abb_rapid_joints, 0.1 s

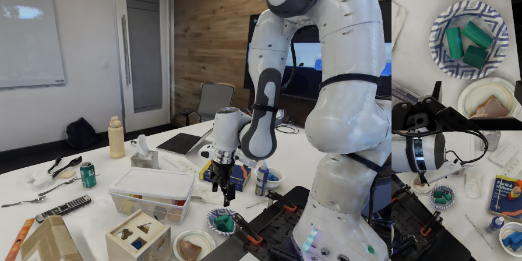R joints -17 21 8 -158 -54 177 -26, 338 24 146, -1 1 -100, -94 35 1, 88. Camera -93 563 667, 69 -64 -35, -67 -74 4
MoveAbsJ [-17.1,20.8,8.1,-157.9,-54.1,176.6,-26.0], vmax, fine, tool0;
g_MoveTo 87.5;

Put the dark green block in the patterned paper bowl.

MoveAbsJ [-17.1,18.4,7.8,-159.8,-54.6,176.7,-25.9], vmax, fine, tool0;
g_MoveTo 87.6;
